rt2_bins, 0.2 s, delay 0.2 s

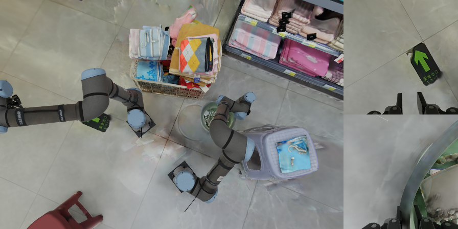R 641 -103 87, -14 2 -99, -98 14 14, 19. L -456 647 633, 0 1 -100, 100 0 0, 23. Camera 52 -56 1709, 11 14 -98, 78 -63 0

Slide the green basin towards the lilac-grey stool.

0 129 128 128 128 128 128 255 128 128 128 128 128 128 186
